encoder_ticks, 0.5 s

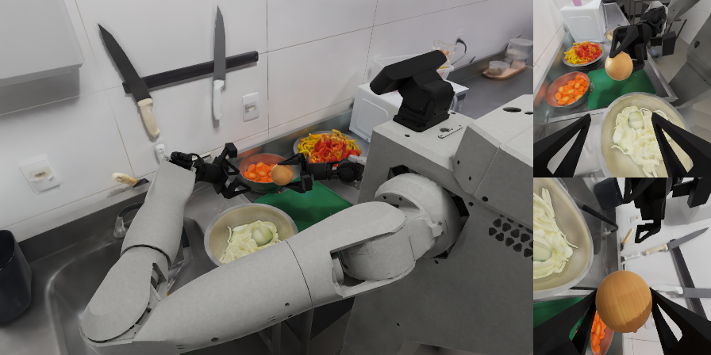R joints -13 -37 41 131 40 -18 28, 472 37 482, 68 71 -20, 34 -6 94, 74. L joints 60 71 -66 -107 49 9 68, 493 182 513, -14 -83 -54, -98 19 -4, 89. Camera -194 569 1140, 64 -45 -62, -58 -81 -1
1899,1624,2513,3542,2506,1839,2371,74,2728,2858,1303,829,2601,2154,2820,89

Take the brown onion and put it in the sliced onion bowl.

1899,1624,2513,3542,2506,1839,2371,33,2768,2782,1294,783,2591,2299,2769,90
